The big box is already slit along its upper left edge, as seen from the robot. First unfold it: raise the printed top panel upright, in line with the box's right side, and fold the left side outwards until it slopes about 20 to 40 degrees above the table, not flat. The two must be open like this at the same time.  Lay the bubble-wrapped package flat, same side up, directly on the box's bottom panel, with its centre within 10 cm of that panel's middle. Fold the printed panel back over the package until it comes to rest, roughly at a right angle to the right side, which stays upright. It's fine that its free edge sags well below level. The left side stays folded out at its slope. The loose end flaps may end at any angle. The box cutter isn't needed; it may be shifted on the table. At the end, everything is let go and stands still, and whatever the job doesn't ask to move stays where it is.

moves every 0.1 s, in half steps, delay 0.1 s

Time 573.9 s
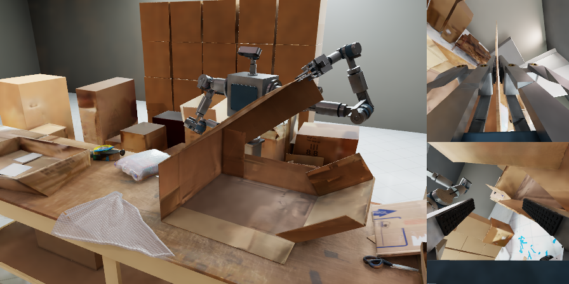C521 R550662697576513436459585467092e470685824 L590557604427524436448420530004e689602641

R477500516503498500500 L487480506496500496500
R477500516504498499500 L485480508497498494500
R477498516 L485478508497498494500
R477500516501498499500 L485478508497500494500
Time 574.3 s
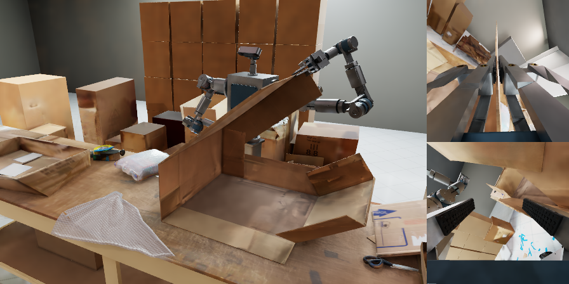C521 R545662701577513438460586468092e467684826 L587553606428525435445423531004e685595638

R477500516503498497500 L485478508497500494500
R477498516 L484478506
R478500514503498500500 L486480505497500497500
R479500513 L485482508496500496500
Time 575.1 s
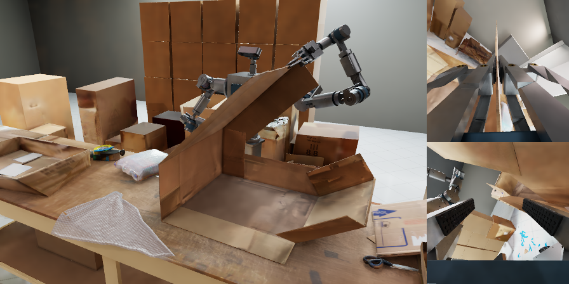C521 R535661707578513439462588470092e461682832 L580544610430528435439428535004e677579635

R478500514 L483480508
R477500513501500499500 L483478508497500497500
R477500513 L485482508496500496500
R477502513501500499500 L485482508497500494500
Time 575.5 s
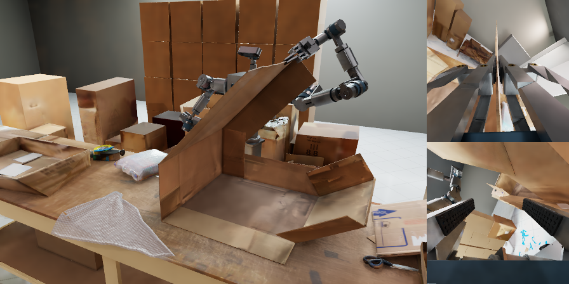C521 R531661710579513440463588471092e459680835 L577540612431529434437431536004e673572635

R477502516504500499500 L483482508497500494500
R475500514 L481482509
R475502514501500499500 L481482509497500497500
R477500513 L483482508497498494500
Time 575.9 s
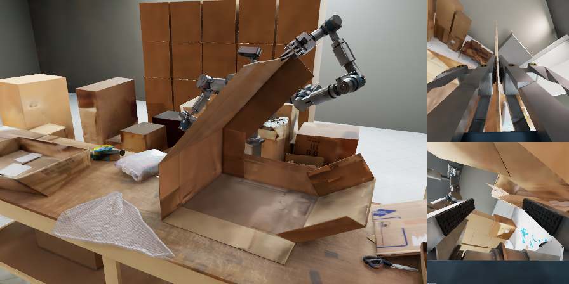C521 R525661713579514440464589473092e457679839 L573536614432530433435434538004e669566636

R477502513501498499500 L484482509497498494500
R475500514503498497500 L482482510496500496500
R478500514 L483484508496500496500
R478500514 L483484508499500496500
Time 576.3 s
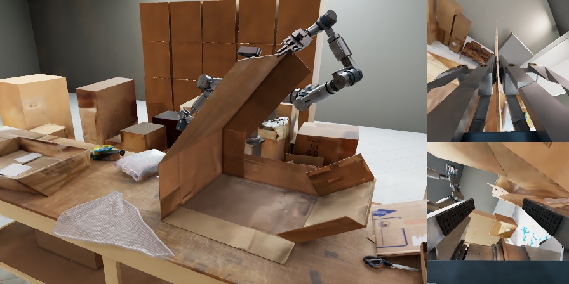C521 R521661716580513441466590474092e455678841 L569532616433531433432437539004e665559637

R475500514501500499500 L483484508497500494500
R475502514 L481484509
R477502513503500500500 L481484512496498496500
R477500513 L482484510497498494500
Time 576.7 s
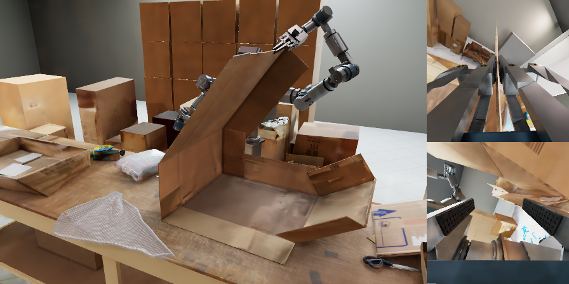C521 R515661720580514441466591475092e453676845 L564528619434532432430441540004e661553640

R475500514501500499500 L481482509497500494500
R475500514 L481484509
R477500513503500497500 L481486509497500497500
R477502513 L481486509497500494500
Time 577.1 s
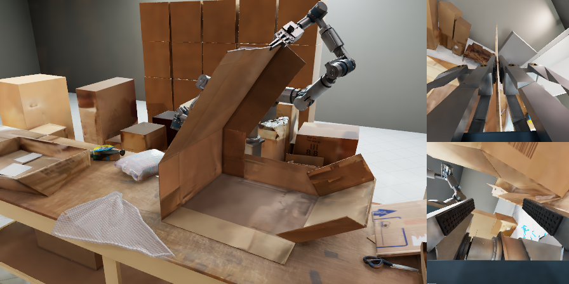C521 R510661722580513442467591476092e451675847 L561525621435533432428444541004e657548642

R478500514 L481486509497498494500
R477500516501500499500 L480486510496498496500
R475502514 L478486512496500496500
R477502513503500497500 L481486509497500494500
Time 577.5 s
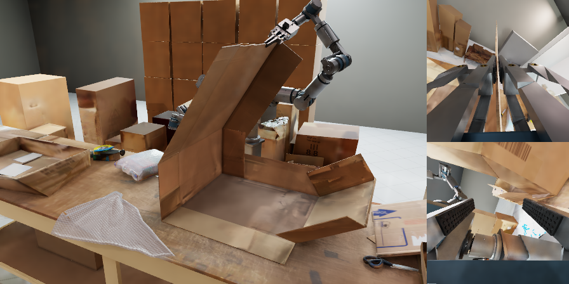C521 R505661725580513442468592477092e450673850 L556522623436534431426448542004e653543645

R478500514 L481486509
R475500514 L480486510497500494500
R477500513503500500500 L482486510
R488500508 L481488512496498496500
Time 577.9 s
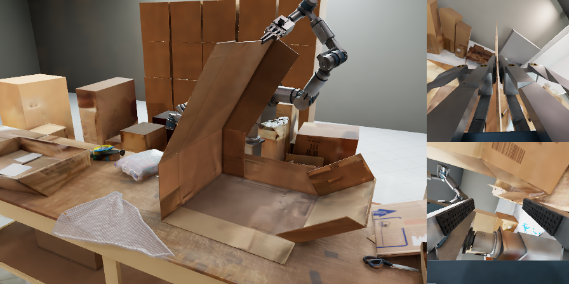C521 R500661728580513442469593479092e449672852 L552519625438535430424451543004e648539648

L478488512496498496500
L478488512497500494500
L480488510
L480490510497500494500
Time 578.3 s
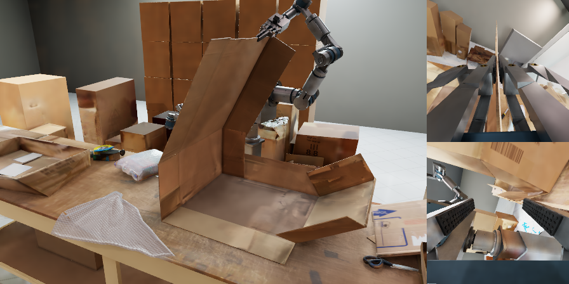C521 R499661729580514442469593479092e448671852 L547516628439536429423455544004e644535652

L480488510497500494500
L478488512496500496500
L480490510496498496500
L480490510497498494500
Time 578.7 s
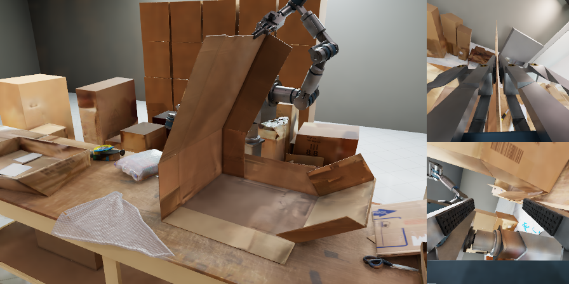C521 R499661729580514442469593479092e448671852 L543514631440536429421458545004e639531656

L480488510
L480490510497500494500
L478492512497500494500
L478492512496500496500
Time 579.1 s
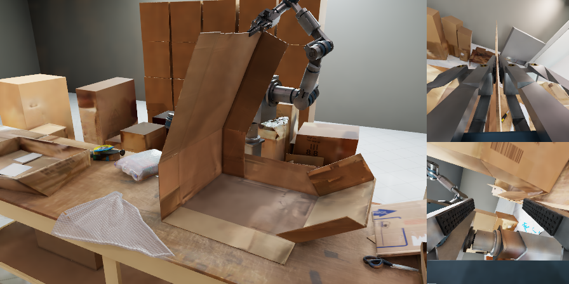C521 R499661729580514442469593479092e448671852 L537511633442537428419463546004e634528661

L478490512496500496500
L478490512497500494500
L480492510
L480492510499498496500
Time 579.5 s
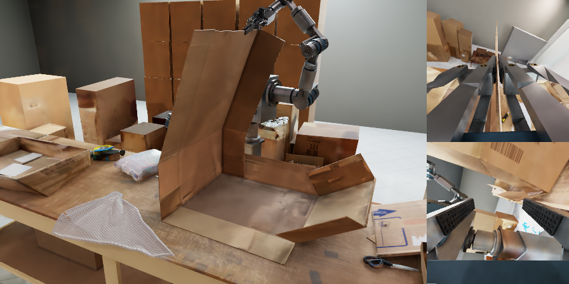C521 R499661729580514442469593479092e448671852 L533509636443538427418466547004e630525665

L480492510497498494500e481488530
L478492512496500496500e484490528
L477492513496500496500
L478494512497500494500
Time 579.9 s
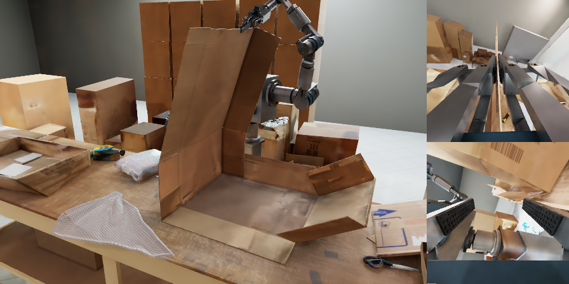C521 R499661729580514442469593479092e448671852 L528507639444538426417470547004e625523672

L478494512497500494500
L477492513496500496500
L480492510496500496500
L480494510497500494500
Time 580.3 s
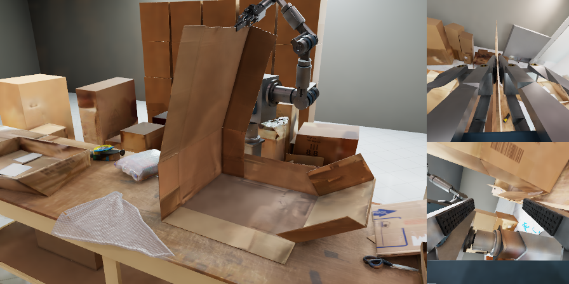C521 R499661729580514442469593479092e448671852 L523506641446538425416474548004e620522676

L478496512497500494500
L477496513497498494500
L478494512497498494500
L478496512
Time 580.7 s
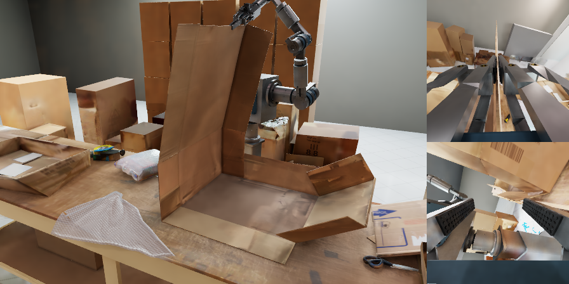C521 R499661729580514442469593479092e448671852 L518504644447539425415478548004e614521682

L481498509497500497500
L484498506497500494500
L485498508
L485498508
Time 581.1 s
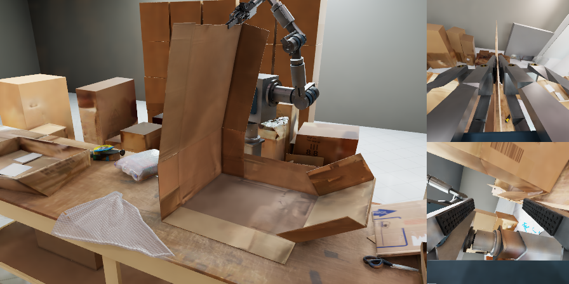C521 R499661729580514442469593479092e448671852 L514503646448539424415481548004e609521687

L488498505497500497500
L494500503
L494500503
L493500504
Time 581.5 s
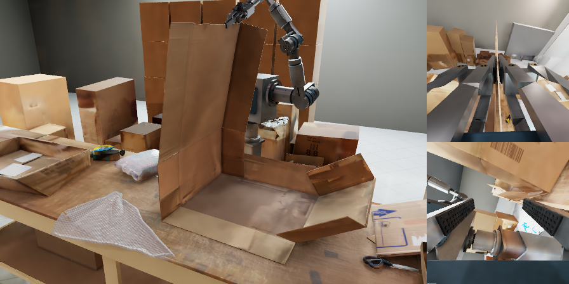C521 R499661729580514442469593479092e448671852 L512503647449539424414483549004e605522690

L491498502500498497500
L491498502
L491502505497500497500
L494502503
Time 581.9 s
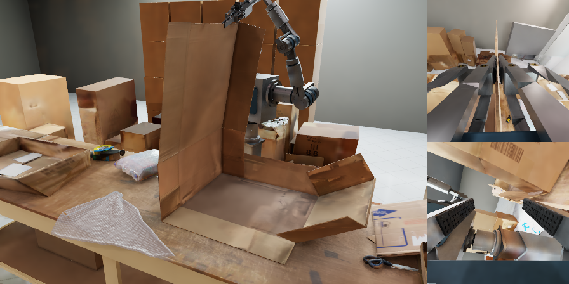C521 R499661729580514442469593479092e448671852 L510502648449539423414484549004e602523693

L496500501
L496500501
L496500501
L499500501
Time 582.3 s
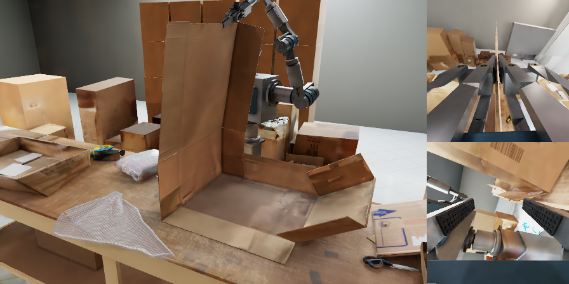C521 R499661729580514442469593479092e448671852 L509502649449539423414485549004e601523694

L497500500500500497500
L496500501
L496502504e501500513
L499502501e502498511
